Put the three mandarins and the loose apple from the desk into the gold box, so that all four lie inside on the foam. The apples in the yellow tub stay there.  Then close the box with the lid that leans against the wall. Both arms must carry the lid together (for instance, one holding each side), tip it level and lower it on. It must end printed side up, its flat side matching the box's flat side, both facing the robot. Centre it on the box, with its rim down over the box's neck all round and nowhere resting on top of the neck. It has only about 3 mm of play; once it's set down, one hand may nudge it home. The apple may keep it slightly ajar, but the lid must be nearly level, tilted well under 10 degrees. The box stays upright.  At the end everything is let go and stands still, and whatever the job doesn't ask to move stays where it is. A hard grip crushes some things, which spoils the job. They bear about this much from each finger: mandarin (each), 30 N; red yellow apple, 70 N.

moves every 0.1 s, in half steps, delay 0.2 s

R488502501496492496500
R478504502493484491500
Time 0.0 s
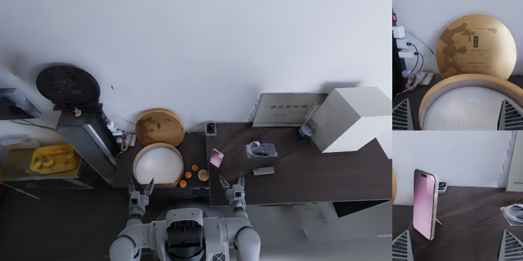C557 R548809371496536593600496506119e537760208 L416810361493536593600501507119e427757198

R462506503489476485492
R454506505487470483492
R449506506487466481491
R449504506487466483495
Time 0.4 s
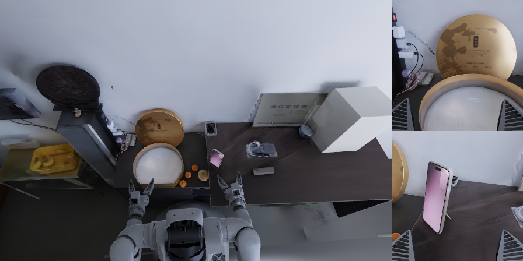C557 R543811371487542590598490519113e544764210 L416810361493536593600501507119e427757198

R449504506487468483492
R447502508489468481495
R447502508489466481493
R449502508487466481495
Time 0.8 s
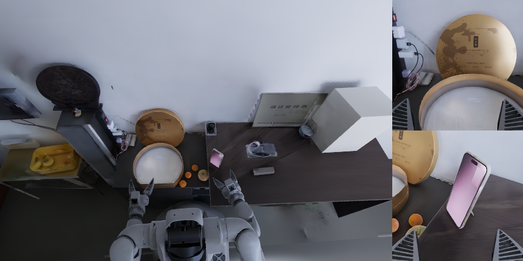C557 R533813371474554580589481541102e560777221 L416810361493536593600501507119e427757198

R453500511487466481492
R455498511489466479495
R457498515491468479492
R457502513493466481495
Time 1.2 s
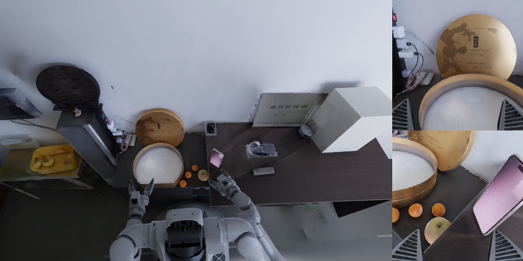C557 R523816370464566566574477563092e579789246 L416810361493536593600501507119e427757198

R483500513493482485500e615424649
R483500515491484481495e612392675
R471506512486478477495e598370702
R462506519484468471493e592328729
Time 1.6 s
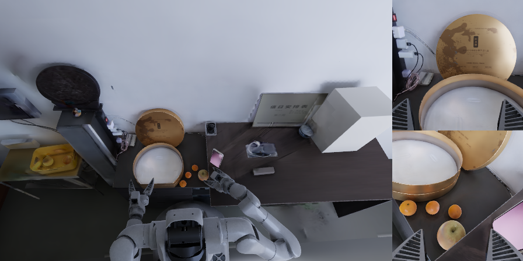C557 R514817371457572555558475577084e595786273 L416810361493536593600501507119e427757198

R464506527484464467500e560326745
R484502553487466463493e504372741
R486502561487468463500e473380731
R475508566485464461495e447376733
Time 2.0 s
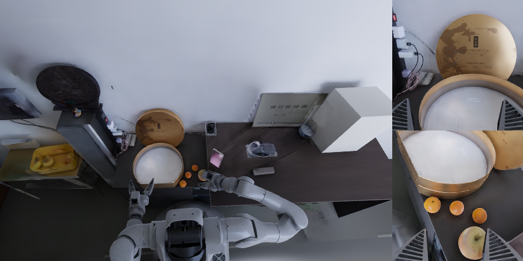C557 R503822367455580539540480589075e604772300 L416810361493536593600501507119e427757198

R465514570483460459500e427354735
R458524575483458455500e401358729
R458534585484458451500e378362718
R472532588489462453500e382364688
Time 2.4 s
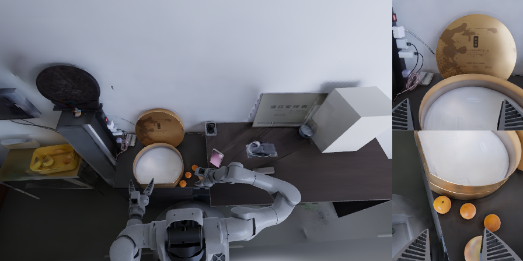C557 R495826368457587524526486596070e599764323 L416810361493536593600501507119e427757198

R475538592491466453500e374370663
R471538596493470457500e368380635
R459526589496476470500e376404599
R455496563503486488500
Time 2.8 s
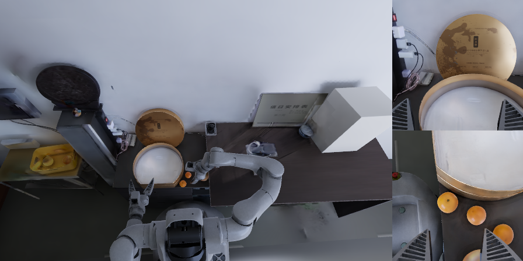C557 R489837375473596505505496600070e584752346 L416810361493536593600501507119e427757198

R470510526500492496500
R485528511
R485530509498496498500e475484510
R490528505e477480510
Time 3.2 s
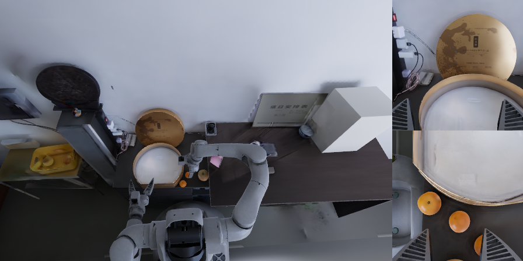C557 R483841384483599502496497600070e568741358 L416810361493536593600501507119e427757198

R485510515502498498500
R489510509
R494512504498498498500
R498514502
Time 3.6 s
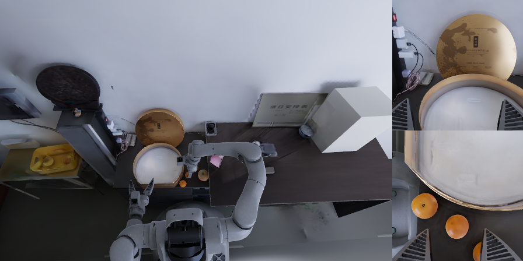C557 R481846385485599501494498600070e565740360 L416810361493536593600501507119e427757198

R494510504
R496510504e492484505
R496514502498498500500e490482505
R491502509
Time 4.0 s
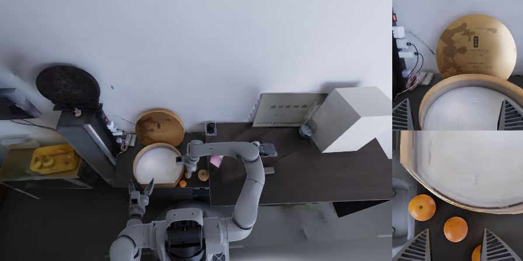C557 R481848385486599499493500600070e562740360 L416810361493536593600501507119e427757198

R496500506
hold
hold
hold
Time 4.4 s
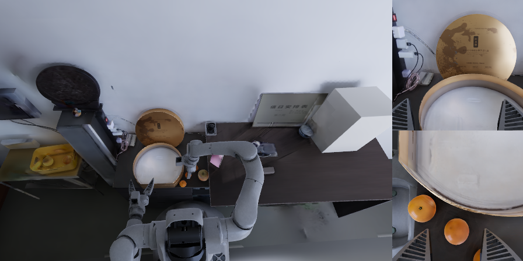C557 R480849386485599499493500600070e561738361 L416810361493536593600501507119e427757198

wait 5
R500520498
R500542496
R499554492500500500495
R499552492500500500495
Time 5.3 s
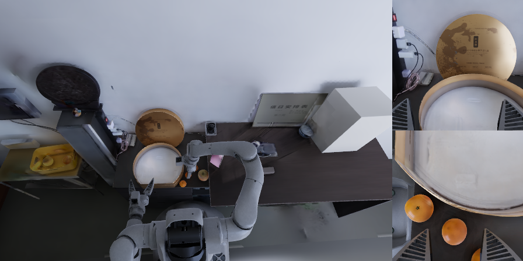C557 R481851387485599499492500600070e561739361 L416810361493536593600501507119e427757198

R498540494498500500493
R498530496498500500493
R498516496500500500493
R500508494500500500493
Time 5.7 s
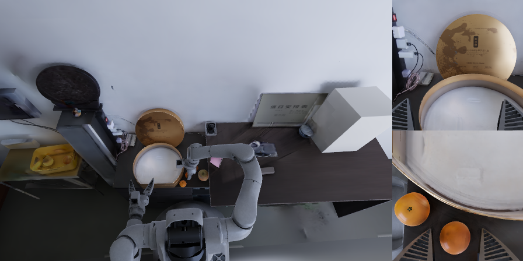C557 R480860386486599499493500600061e560744360 L416810361493536593600501507119e427757198

R500504494500500500493
R500502496498500500493
R500502496498500500493
R500502498500500500493
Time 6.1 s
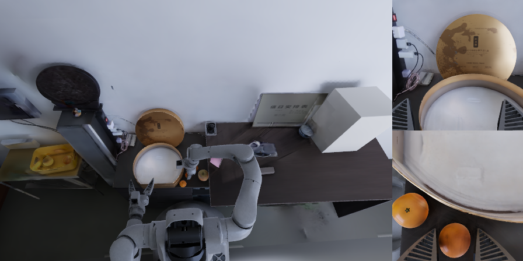C557 R480861386485599499492499600049e560745360 L416810361493536593600501507119e427757198

R500502498500500500493
R500502496500500500493
R500500498500500500493
R500500498500500500493
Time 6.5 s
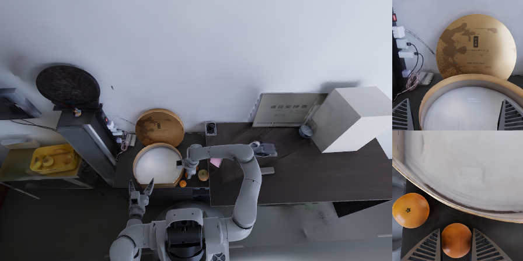C557 R480861386485599499492499600038e560745360 L416810361493536593600501507119e427757198

R502500498500500500493
R502500498500500500495
R500500500500500500495
R500488500500500500507
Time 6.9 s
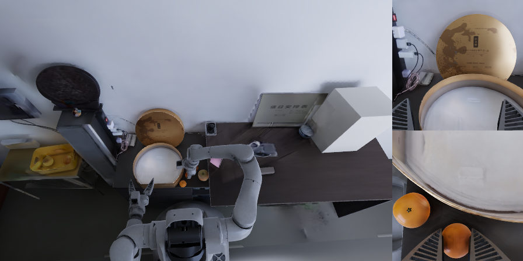C557 R480861386485599499492500600035e560745360 L416810361493536593600501507119e427757198

R500476500
R500448502
R500430504500502500500
R498402506500504500500
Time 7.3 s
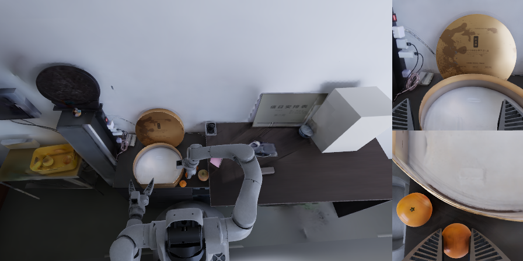C557 R480858385485599499492500600035e561743360 L416810361493536593600501507119e427757198

R498384506500506500500
R475408512502508500500
R451442516502510498500
R439462514502510498500e433472513
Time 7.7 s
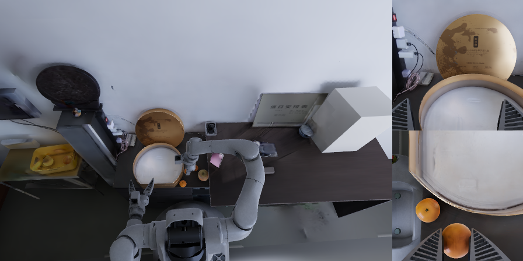C557 R479840385485599499496501600035e560734361 L416810361493536593600501507119e427757198

R431480511500510500500e427478511
R426488521502510500500
R420496518502510500500
R445502506500508500500
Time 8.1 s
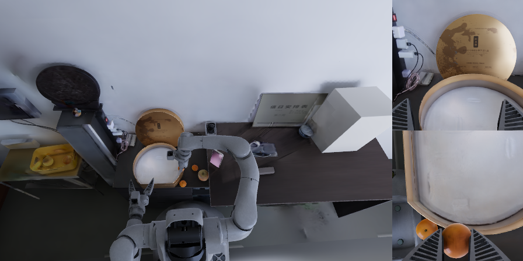C557 R467834388486599500504500600035e549730363 L416810361493536593600501507119e427757198

R446506504500508500500e440488496
R435506509500510500500e428484493
R416496522504510502500
R441498514502506500500
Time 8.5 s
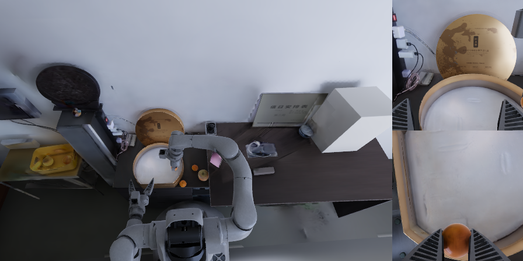C557 R456835389486599500511501599035e536731363 L416810361493536593600501507119e427757198

R464530503500504500500
R474558504500504500500e465526487
R474568504500504500500e465532485
R474540502
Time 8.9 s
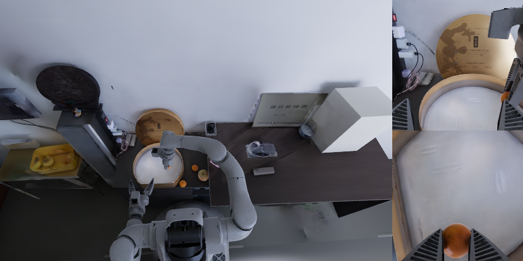C557 R446838392486599502516500599035e524733361 L416810361493536593600501507119e427757198

R486536499
R496540502502502500500
R498540502
R496532498
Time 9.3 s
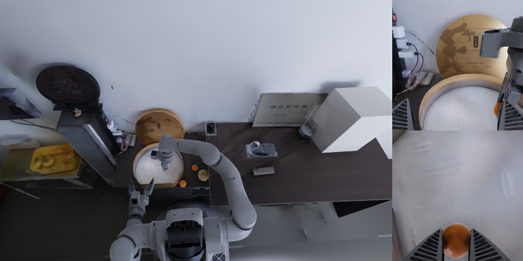C557 R443847393487599503517500598035e519738359 L416810361493536593600501507119e427757198

R496526502
R498520504
R498516502
R498514502
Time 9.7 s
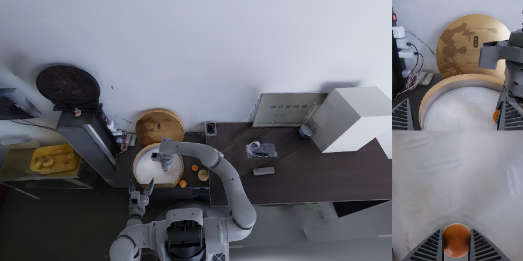C557 R442853392487599503518500598035e519742358 L416810361493536593600501507119e427757198

R498512504
R498512506
R498512504
R498510502
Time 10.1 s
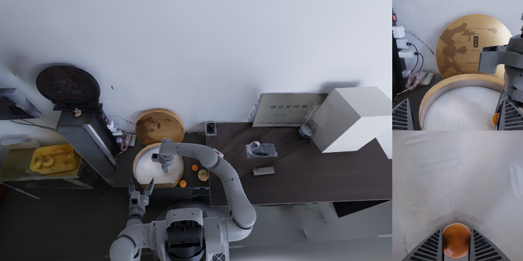C557 R442856392487599503518500598035e518743357 L416810361493536593600501507119e427757198

R500506504500500502524
R500502506500500502524
R500502506500500500515
hold
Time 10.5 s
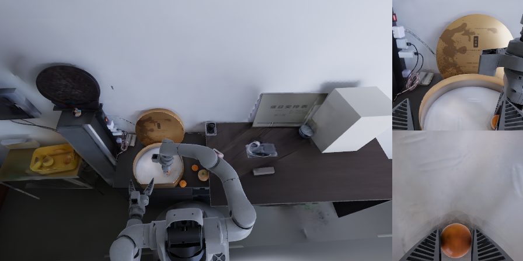C557 R442857392486599502518500598050e518744357 L416810361493536593600501507119e427757198

hold
hold
hold
hold
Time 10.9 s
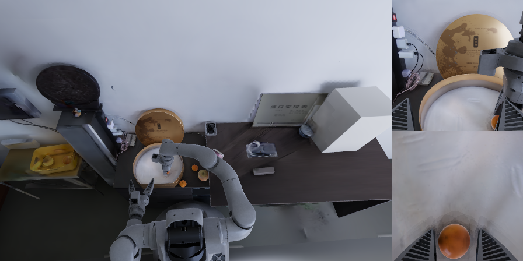C557 R442857392486599502518500598058e518744357 L416810361493536593600501507119e427757198

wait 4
R504470498
R508442499500500498500
R536414499501498492507
R560404498501498488507
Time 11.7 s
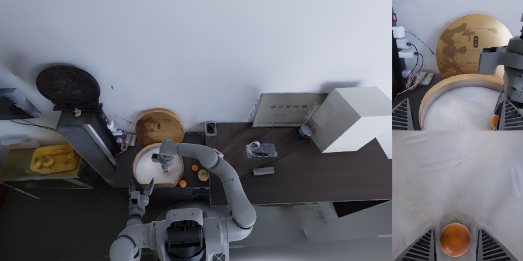C557 R442854392486599502518500598058e519742358 L416810361493536593600501507119e427757198

R574428499501498490513
R576456500501498492510
R577472496501498492506e549446514
R552480498500500494500e530448506
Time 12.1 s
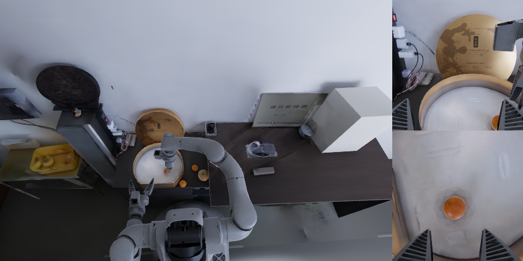C557 R453841391492600502516499599070e525731361 L416810361493536593600501507119e427757198

R546482503502498496510
R558488498500498494509
R575494493501498492506
R554494496e532462500
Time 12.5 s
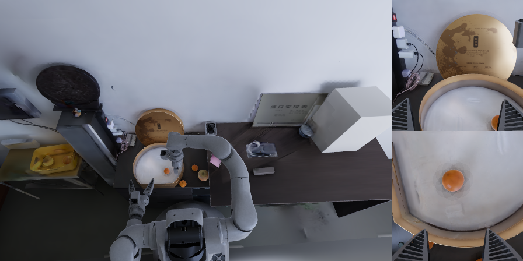C557 R465838390497600502514499599078e533724363 L416810361493536593600501507119e427757198

R557494494498500496510e530458498
R558488496500498496510
R571492491500498494506
R548494496
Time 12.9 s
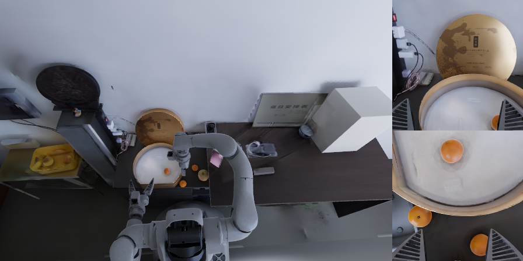C557 R478838388501600501513499599087e540718363 L416810361493536593600501507119e427757198

R550496498500500496510
R564500497501498492510e529470494
R571500495501498492506e531466492
R544494497
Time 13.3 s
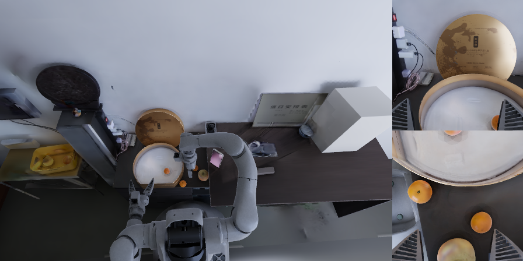C557 R490838387506600501512498599096e547715363 L416810361493536593600501507119e427757198

R534502496500500496508
R532510498500498496508
R532512496500498496505
R527512494500498496500e502488498
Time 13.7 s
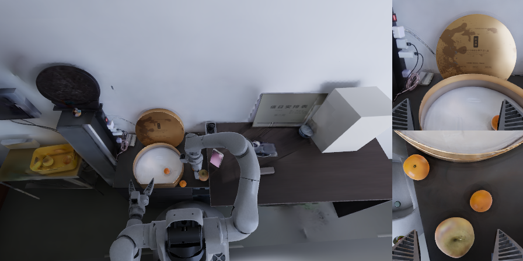C557 R500839386509600501511498599104e551711362 L416810361493536593600501507119e427757198

R520510497e496486498
R510502499
R508502499500500498500
R508502499
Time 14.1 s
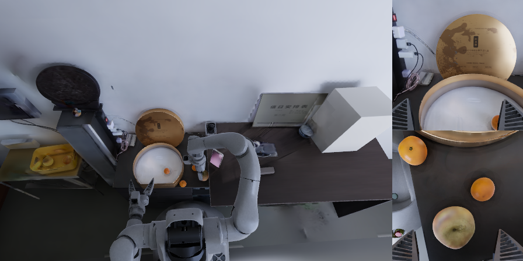C557 R505842385512599501510497599106e553710361 L416810361493536593600501507119e427757198

R510504499
R512504497
R512504497500500498500
R508504499e494494500
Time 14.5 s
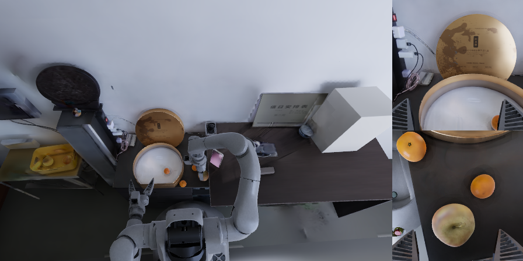C557 R507843385512599501510497599106e553710361 L416810361493536593600501507119e427757198

R506502498e492492499
hold
R498498498
R498498498
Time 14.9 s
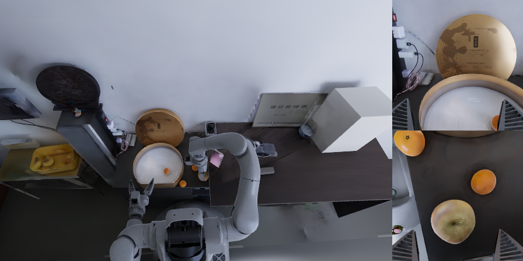C557 R508844385513599502510497599106e553709361 L416810361493536593600501507119e427757198

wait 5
R498528496
R499556492
R501570492
R500566494
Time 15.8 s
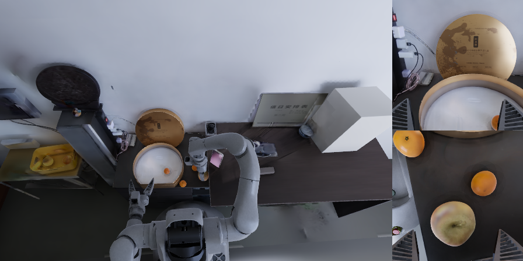C557 R508846385513599502510497599106e552711362 L416810361493536593600501507119e427757198

R500550500498500500493
R500538502500498500493
R500520502500498500486e500526502
R500508502500500498486e502518502
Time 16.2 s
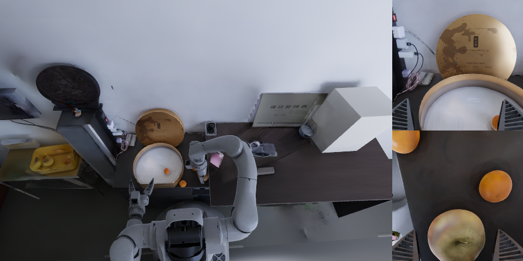C557 R508857384513599501510498599102e551719363 L416810361493536593600501507119e427757198

R502502500500502498486
R504502500500500500486
R502502500500500500486
R502502500500500500486
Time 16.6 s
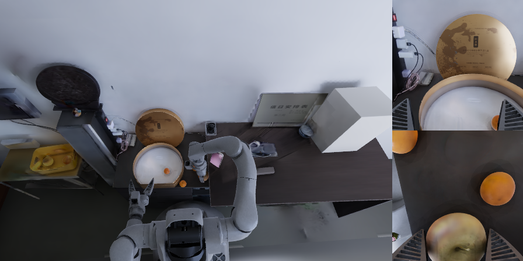C557 R508859384513599501510498600082e551721363 L416810361493536593600501507119e427757198

R502502500500500500493
R502502500500500500493
R502490500500500500493
R502478500
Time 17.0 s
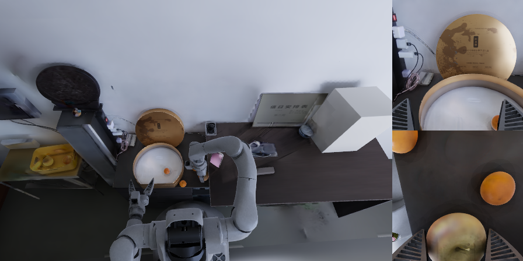C557 R508859384513599501510498599081e551721363 L416810361493536593600501507119e427757198

R488456501502498500490
R474440502502496500490
R451424510502490500490
R437414515504488500490
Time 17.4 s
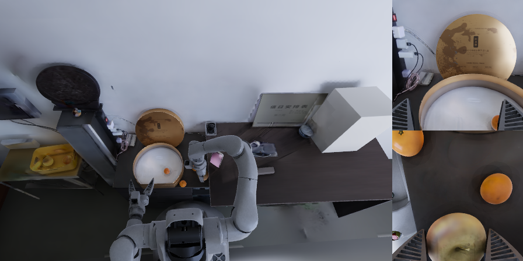C557 R506853383513599501509498600081e550718363 L416810361493536593600501507119e427757198

R436428529506486500490
R442448532506486500490
R442458532506486500490
R462474523504490500490
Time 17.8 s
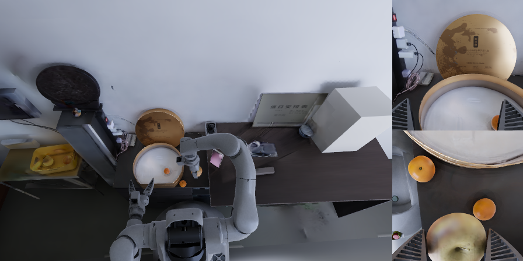C557 R494840386512599503501497600081e543710362 L416810361493536593600501507119e427757198

R460484527504490500490
R443486536504486502490
R431486539506484502490
R454492523504490502490
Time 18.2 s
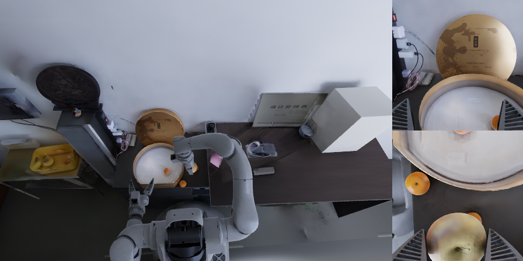C557 R486835390512599506493494600081e536708361 L416810361493536593600501507119e427757198

R454498523502490502490
R443500534502486502490
R433502541504482502490
R456502525504488500490
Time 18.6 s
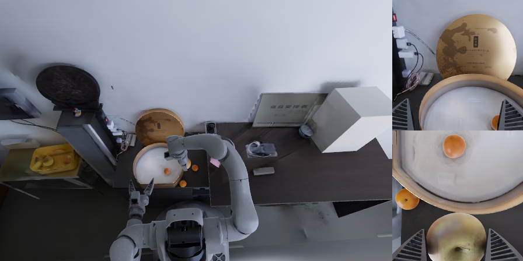C557 R475833396510599509485492599081e529709360 L416810361493536593600501507119e427757198

R456508523504490500490
R447512534504486500490e470548498
R435516537504482502490e464560495
R459516515500490502490
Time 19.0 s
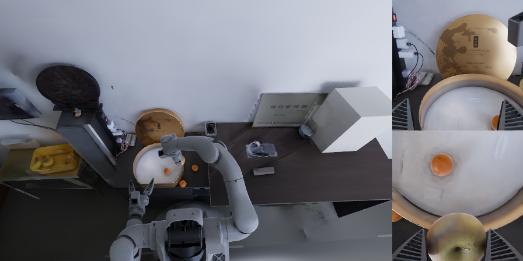C557 R465834403508599513476489596081e522713359 L416810361493536593600501507119e427757198

R465528513500490502490
R460542525502488502490
R454550525504486502490
R467536512502490500490e483560491
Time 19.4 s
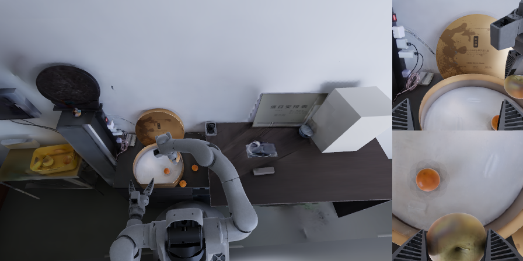C557 R457838408506599515468487594081e516722358 L416810361493536593600501507119e427757198

R484536503500494500490e492556493
R496542500
R500538502500498500490
R496530504
